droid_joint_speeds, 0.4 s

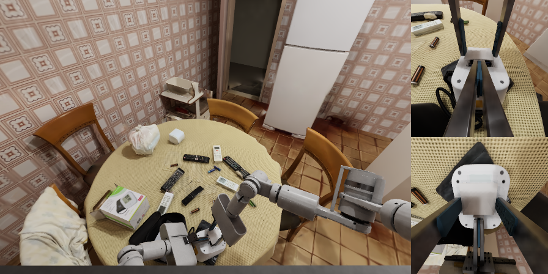R joints -43 92 15 -51 64 65 113, 342 -38 70, -10 32 -94, -92 -40 -3, 53. L joints -79 -90 144 -90 -8 33 21, 323 4 72, 33 -72 -61, -91 -42 0, 0. Torso joints 425. Base. Camera 56 -1 879, 75 0 -66, 0 -100 0

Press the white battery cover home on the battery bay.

[-0.01, 0.01, 0.00, 0.02, -0.01, -0.01, 0.00, 0.51, 0.00, 0.00, 0.00, 0.00, 0.00, 0.00, 0.00, 1.00, 0.000, 0.000, 0.000, 0.000]
